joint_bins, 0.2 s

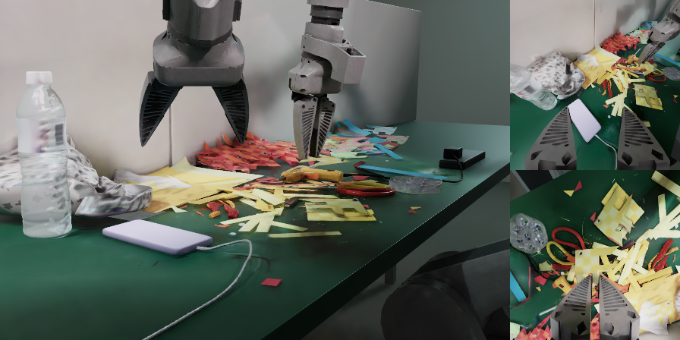R joints 36 -4 -120 -89 14 -12 63, 485 69 76, 15 -5 -99, 38 93 1, 16. L joints 108 74 -44 -99 -34 36 -65, 464 433 147, 45 -46 -76, -71 -70 0, 119. Camera -28 1022 239, 55 -82 -18, -83 -55 0

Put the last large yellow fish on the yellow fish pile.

132 145 126 132 147 118 124 0 128 128 128 128 128 128 128 252
